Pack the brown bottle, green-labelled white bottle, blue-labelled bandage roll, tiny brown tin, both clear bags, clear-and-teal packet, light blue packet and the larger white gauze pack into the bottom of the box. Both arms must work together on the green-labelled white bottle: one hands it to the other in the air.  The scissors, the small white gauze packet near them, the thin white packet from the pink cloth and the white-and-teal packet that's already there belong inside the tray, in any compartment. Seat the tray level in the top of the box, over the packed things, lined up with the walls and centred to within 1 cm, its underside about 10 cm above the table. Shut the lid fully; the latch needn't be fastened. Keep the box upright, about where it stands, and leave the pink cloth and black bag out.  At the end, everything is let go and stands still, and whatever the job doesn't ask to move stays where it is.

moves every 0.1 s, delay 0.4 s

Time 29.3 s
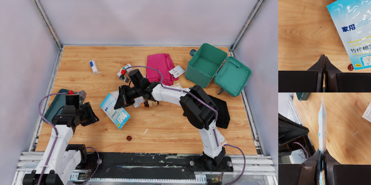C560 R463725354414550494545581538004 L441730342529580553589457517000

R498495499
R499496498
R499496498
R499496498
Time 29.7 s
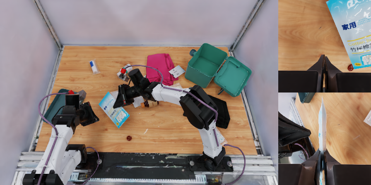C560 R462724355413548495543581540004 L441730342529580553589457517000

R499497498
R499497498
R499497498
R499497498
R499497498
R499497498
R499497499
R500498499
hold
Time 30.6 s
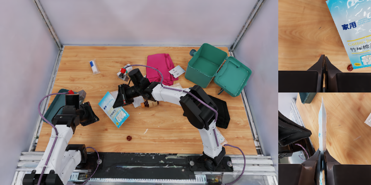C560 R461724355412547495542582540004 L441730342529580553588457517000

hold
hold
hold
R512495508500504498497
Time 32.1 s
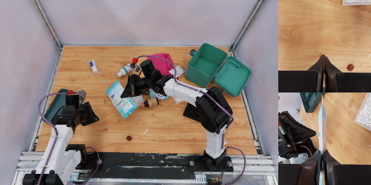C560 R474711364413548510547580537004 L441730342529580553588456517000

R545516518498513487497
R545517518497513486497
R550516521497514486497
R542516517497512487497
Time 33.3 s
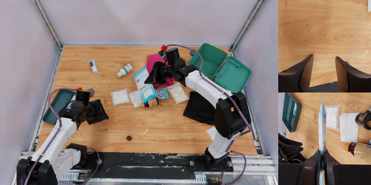C560 R504704381429560537569570519004 L451730343531584544590459514048

R542501520500512489497 L515500524499491508500
R543501519499513489497 L515500524499490509500
R548500522499514488497 L521501526497491510500
R542501519499513489497 L515503517497493509500
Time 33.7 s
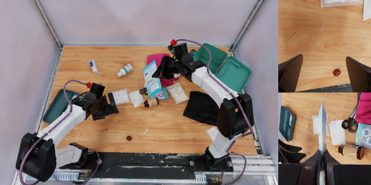C560 R514701387437563546574566512004 L458731350524588540592466519079

R544502520500513489497 L511504514495492510500
R544504519499513489497 L510504514494492511500
R549502522499515488497 L516504519493492512500
R543502519499513490497 L511505512495494511500
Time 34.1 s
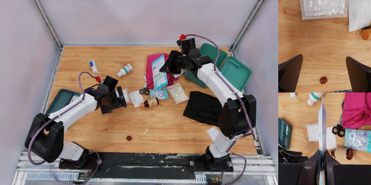C560 R524697393445564553578562505004 L468730358519590539593471523079

R544504520499513489497 L509506509494494512500
R545508520498513489497 L508505509493494513500
R549507523497515488497 L514504515493494513500
R543510521497513490497 L508505510494495512500
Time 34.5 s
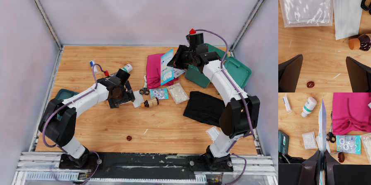C560 R533692399454564561581559499004 L477730364513593536593476528079

R544514522496514489497 L506506506493495513500
R545520521494514489497 L505505507492494514500
R550518525494516489497 L513503513492494515500
R544518521495514490497 L506506507493495514500
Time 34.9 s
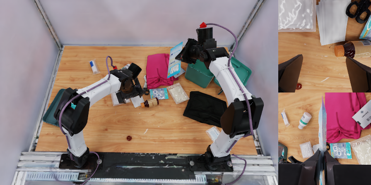C560 R543686404463563569582556493004 L486730371508595531593482531079

R545517521495514489497 L492507496494497513500
R545516521495514489497 L480505488495497511500
R550513525495516489497 L479501490497497510500
R546518521495514490497 L482500494499498508500
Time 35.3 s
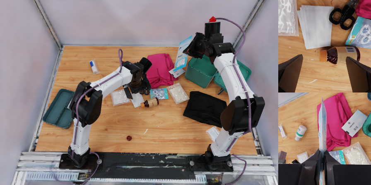C560 R553682410474562574583553485004 L495730377503596527593488535079

R548520520494515490497 L483500496500498508500
R548519520494515490497 L484500497500498507500
R552514524495517490497 L484500497500498507500
R545517520494515491497 L484500497500498507500
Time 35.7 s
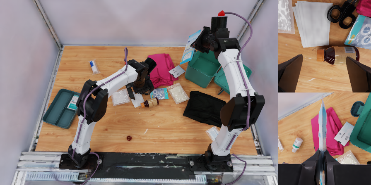C560 R562678416485560579584550478004 L496732375499597522593493535079

R546525518492516491497 L484500497500498507500
R544531517491515491497 L484500497500498507500
R543533518490515491497 L486500497500498507500
R539541513489514492497 L489499498500499505500
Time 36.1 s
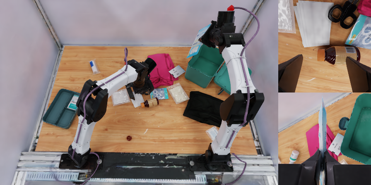C560 R572674422496558582583548470004 L496732375498598522593494536079

R531545508488512493497 L493499498500499503500
R524546503487510495497 L496499499
R521546503487508495497 L497499499
R520548503487508496497 L497499500
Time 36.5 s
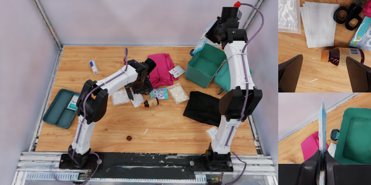C560 R581674428508557582581544462004 L493732375493597522593498537079

R520548503487508496497 L497499500
R519544502488508496497 L497499499
R520543502488508496497 L497499499
R519544502488508496497 L497499499
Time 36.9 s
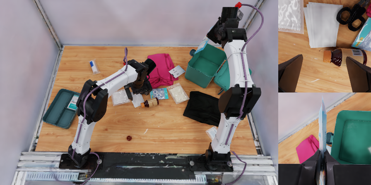C560 R583677428511559580581541458004 L493732375492597522593499537079

R518542501488507496497 L497499499
R518538500489507497497 L497499500
R517534500490507497497 L498499499
R517532500491506497497 L498499499
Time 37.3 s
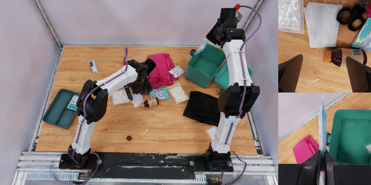C560 R584680429513561578581539456004 L493732375492597522593499537079

R517531500491506497497 L498499499
R517531500491506497497 L498499499
R517531500491506497497 L498499499
R517531500491506497497 L498499499
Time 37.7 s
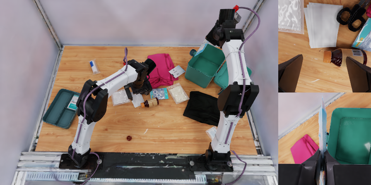C560 R584682429513563577581538455004 L492732375492597522593499537079

R517531500491506497497 L498499499
R515529500492506497497 L498499499
R510520499494504498497 L498499499
R504507499498502498497 L498499499
R501498499
R500497499
R500497499
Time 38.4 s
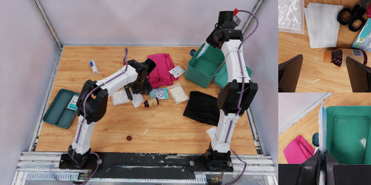C560 R588690429518568571579533448004 L492732375492597522593499537079

R500497499
R499497499 L500498500
R499497499 L500497501
R499497499 L500498501
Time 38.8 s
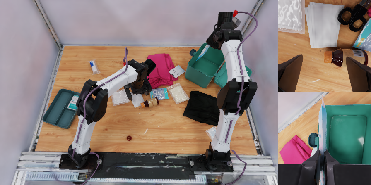C560 R589691429519569570579532448004 L492732375492597522593500537079

R499497499
R499497499
R499497499
R499497499
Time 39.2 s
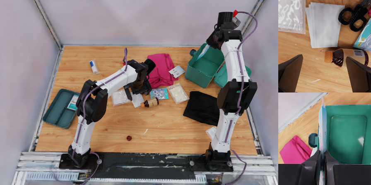C560 R589691429519569570579532448004 L492732374492597522593500537079

R499497499
R499497499
R499497499
R499497499
R499497499
R499497499
R499497499
R499497499
R499497500
R499496500
R499496500
R499495500
R498504502498500500508 L501512502501502500500
R498512505496500500500 L500524504501504500500
R497523506493500500500 L501534504501505500500
R497533508490500500500 L502539506501505500500
R496544506487500500500 L504536507501503499500
R495548504486500501500 L505536507
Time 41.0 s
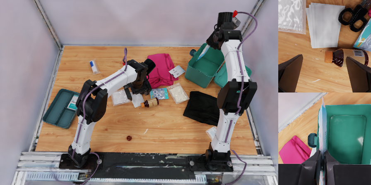C560 R589691429519569570579531447005 L492732374492597522593500537079

R494547502487500501500 L504537506
R492545501489499501500 L503538504
R491541502491499501500 L502539502
R490540503493499501500 L501538501
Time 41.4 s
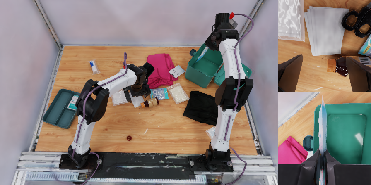C560 R590700432520574564579527445005 L491739375493597523594499534079

R491542503494500501500 L501532500
R491546504494500501500 L501527500
R492545505495500501500 L501523500
R492542506496500500500 L500522499498501501500
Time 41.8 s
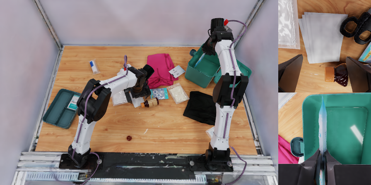C560 R589712432519580557579522442005 L492744376494597524594498534079

R493536505 L499519498497501502500
R493531505 L499515498497501502500
R494523505 L499511498497501502500
R495517504 L499508498497501502500
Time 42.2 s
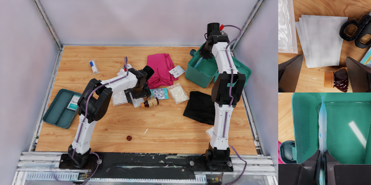C560 R588721432519583553579520441005 L492746376494597525594497534079

R501516499499500500514 L499508498497501502500
R506518493498500500506 L500508499497501502500
R512520488497500500514 L501508500
R514511488499500500507 L501508501
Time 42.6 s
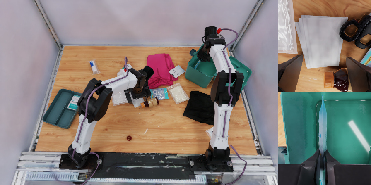C560 R587727433519583552579519441005 L492746376494597525594497534079

R513496495503499500507 L502508502
R513486498505499500512 L502508502
R510483498505498500511 L502508502
R508486497504497500509 L502508502
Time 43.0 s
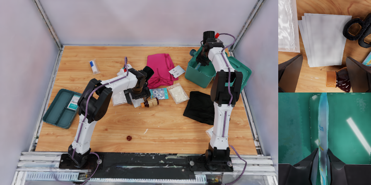C560 R588736430519586548579516440017 L491746375493597524594499534079

R505488497503497501500 L503508502
R504488497503496501511 L502508502
R504487497503496501510 L502508502
R504486496503496501508 L502509501
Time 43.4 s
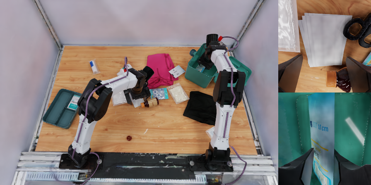C560 R592737428521586548577516438031 L491746375493597523594499534079

R505484497504497501500 L502509501
R502484499504497501500 L501509501
R500485500504497501500 L501509501
R498486501503496501500 L501509501
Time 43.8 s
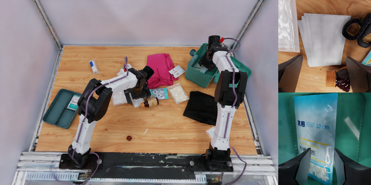C560 R595738426521586547577515438041 L491746375493597524594498534079

R497488501503496501500 L502509501
R497488500502496501500 L501509501
R497488500502497501500 L502509501
R497488500502497502500 L501509501
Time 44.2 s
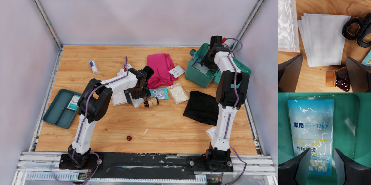C560 R596737425521585548577516438042 L491746375493597524594498534079

R497488500502497502500 L501509501
R497487500502497502500 L501509501
R497488500502497501500 L501509501
R497487500502497501500 L501509501
R498487500502497501500 L501509500
R498487500502497501500 L501507500
